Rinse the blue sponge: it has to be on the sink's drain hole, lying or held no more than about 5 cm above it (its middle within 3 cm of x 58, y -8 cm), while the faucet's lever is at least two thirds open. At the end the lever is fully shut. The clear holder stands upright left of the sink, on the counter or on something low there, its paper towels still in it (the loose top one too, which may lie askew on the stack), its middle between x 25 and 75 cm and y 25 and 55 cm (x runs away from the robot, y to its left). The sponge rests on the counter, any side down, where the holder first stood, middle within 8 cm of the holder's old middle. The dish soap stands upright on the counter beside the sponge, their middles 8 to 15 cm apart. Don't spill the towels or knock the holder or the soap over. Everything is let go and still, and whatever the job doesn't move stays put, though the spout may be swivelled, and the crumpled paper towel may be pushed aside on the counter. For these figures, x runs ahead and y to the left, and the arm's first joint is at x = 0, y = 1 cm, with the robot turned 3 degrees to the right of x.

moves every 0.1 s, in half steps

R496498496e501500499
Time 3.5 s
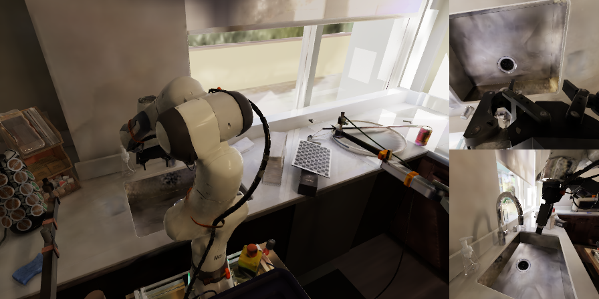C532 R428673489491598518405497469089e492565384

R483494486499502501500e504500498
R464486471497504500500e511500497
R444474452496508502500e518502495
R426462429493510502500e525502494
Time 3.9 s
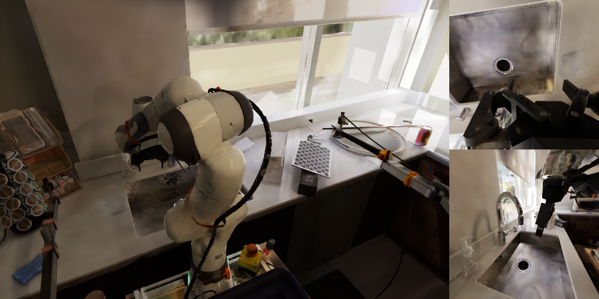C532 R422672485490598517405496470089e494565384

R417450410490514499500e534504491
R416440391490516499500e542504491
R417432376491518497500e551506493
R422426362491520495500e555506497
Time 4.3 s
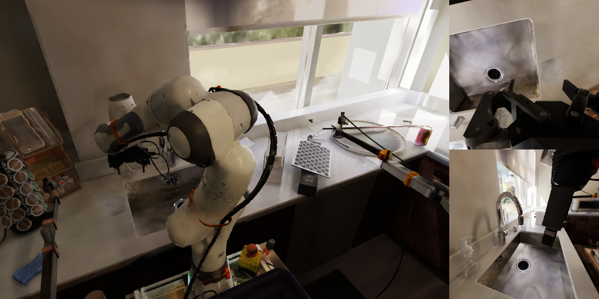C532 R407665468491599512403494476089e498565384

R432422349491522495500e560508504
R443420340493524493500e561508511
R457418337494526494500e561508520
R471418337496526493500e559510526
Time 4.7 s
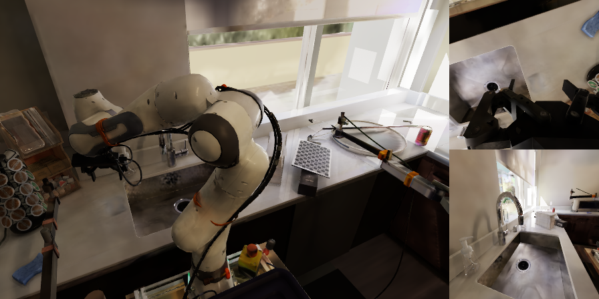C532 R395655442494599508401495486089e506566385

R485420342498526493500e554510533
R500422350500526492500e550510540
R511426361501526493500e545508543
R521430376503526494500e539508546
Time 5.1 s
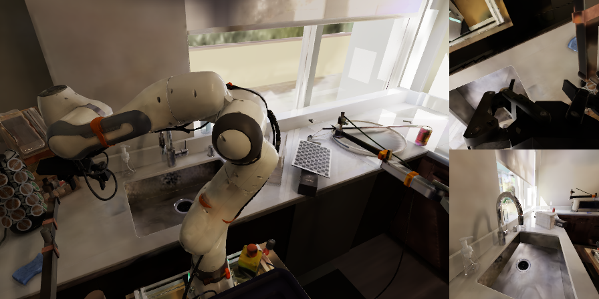C532 R393644418497600508400497498089e513567390

R527436393503524494500e532508545
R531444410504522496500e526508542
R531452430504518496500e519506538
R529462450504516496500e515504531
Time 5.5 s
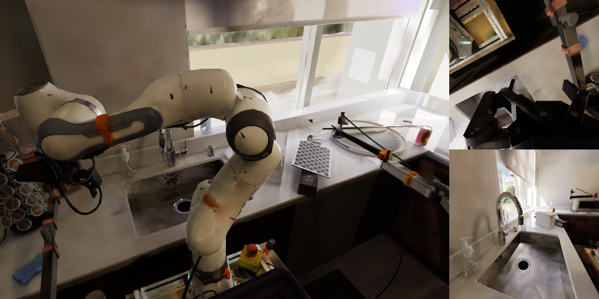C532 R396637402499600509400498506089e516568395

R523472470503512497500e509504522
R518482490501508496500e505502515
R513488501501506496500
R510490507
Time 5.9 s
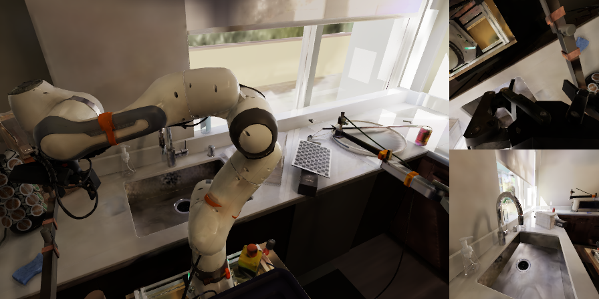C532 R397635399500600510400499509089e517569397

R509492508
R509492505
R509492505
R507494504
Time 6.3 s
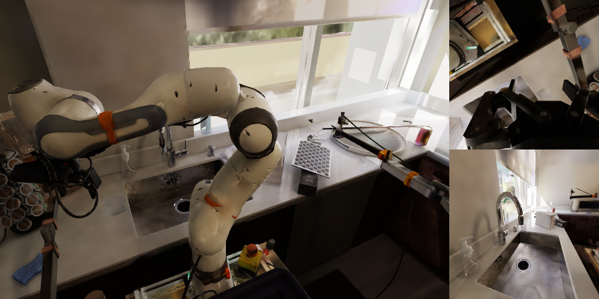C532 R398634400501599510401500510089e517569398

R503496503
hold
hold
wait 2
R472500492500504500500
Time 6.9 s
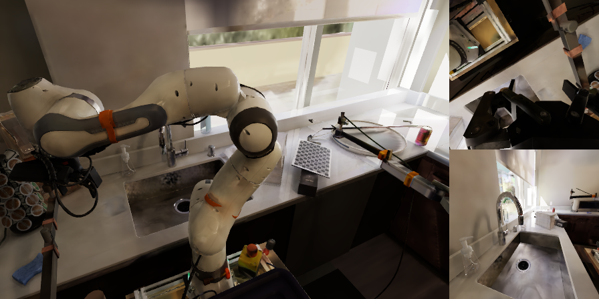C532 R398634400501599510401500511089e516568398

R442498486501508499500
R413498478501512499500
R420500479500510497500
R410502478500510497500
